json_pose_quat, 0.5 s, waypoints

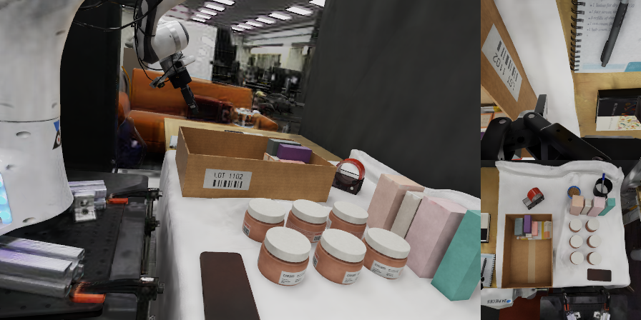R 345 642 155, 54 -7 -84, 12 99 0, 89. Camera 183 -450 347, 31 90 -31, 95 -27 19
{"arm": {"position": [0.345, 0.642, 0.155], "rotation": [0.283, 0.059, 0.957, -0.020], "gripper": 0.089}}

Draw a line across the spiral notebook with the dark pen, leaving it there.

{"done": true}
